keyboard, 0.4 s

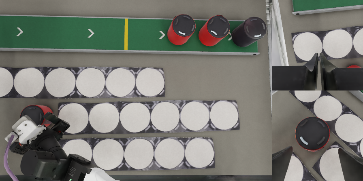R -276 752 -35, -61 47 63, 72 1 69, 91. L -437 727 122, 5 77 64, 100 0 -8, 5. Camera 878, 3 99 10, 100 -3 0

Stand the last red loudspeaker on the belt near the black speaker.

L> x1
